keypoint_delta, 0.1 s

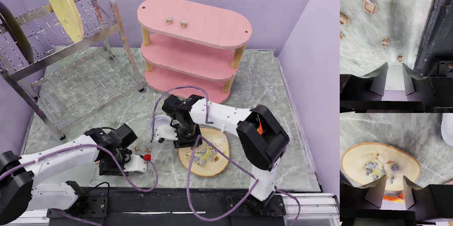R 105 896 412, 0 100 0, -18 0 98, 40. L -203 899 304, 6 100 4, -5 5 -100, 38. Camera 947, 1 86 51, 100 -1 0

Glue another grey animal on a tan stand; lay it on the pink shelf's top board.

R500500500501500496500500505 L497505496480497494483503485
